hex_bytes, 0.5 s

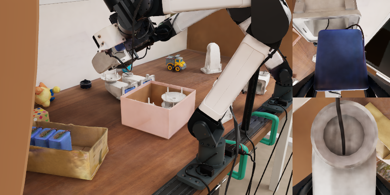R -130 266 930, -73 24 -64, 53 79 -31, 63. L -52 172 867, -9 36 93, -48 -83 28, 57. Camera 480, 0 40 92, 100 1 0

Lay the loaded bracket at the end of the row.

800800800800800800C4F8037F87FA80D80A802D5C
